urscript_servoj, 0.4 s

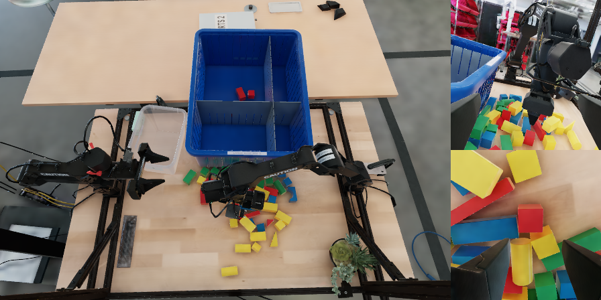R joints 10 132 116 -73 1 -66, -77 -10 85, 0 3 -100, 23 97 3, 39. L joints -4 5 5 2 -2 -13, -11 220 234, -3 -100 5, -97 4 23, 80. Camera -334 20 1026, 44 0 -90, -2 -100 -1
servoj([0.1819, 2.3058, 2.0328, -1.2654, 0.0134, -1.1528]) # right
rq_move(129) # right
servoj([-0.0663, 0.0789, 0.0932, 0.0300, -0.0377, -0.2216]) # left
rq_move(0) # left

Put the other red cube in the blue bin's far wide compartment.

servoj([0.1945, 2.3441, 2.0524, -1.2723, 0.0091, -1.1486]) # right
rq_move(128) # right
